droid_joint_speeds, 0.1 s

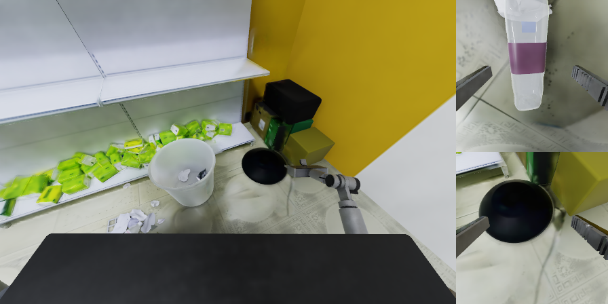R joints 112 -77 -86 -76 17 53 -9, 651 -393 326, 73 1 -69, 2 -100 1, 92. L joints -66 -102 75 -93 5 67 -48, 226 448 76, -1 0 -100, 91 -42 0, 90. Torso joints 178. Base. Camera 144 1 1023, 66 0 -75, 0 -100 0

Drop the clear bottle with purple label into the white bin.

[0.00, 0.00, 0.00, 0.00, 0.00, 0.00, 0.00, 0.00, -0.18, 0.15, -0.03, 0.79, -0.08, -0.58, -0.05, 0.02, 0.000, 0.000, 0.000, 0.00]
